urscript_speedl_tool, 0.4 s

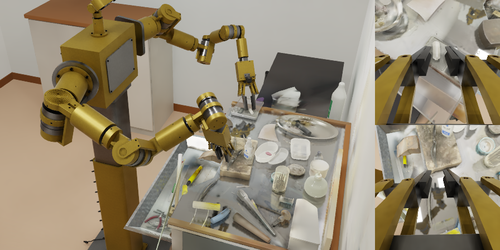R 139 1055 1327, 21 90 38, 87 0 -49, 22. L 302 1146 1827, 12 79 -60, -98 0 -20, 26. Camera 1190, 0 56 83, 100 0 0

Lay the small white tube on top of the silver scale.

speedl(in_tool([0.000, 0.000, 0.000, 0.00, 0.00, 0.00]), a=5) # right
rq_move(192) # right
speedl(in_tool([0.036, -0.003, -0.184, 0.01, 0.00, 0.00]), a=5) # left
rq_move(175) # left
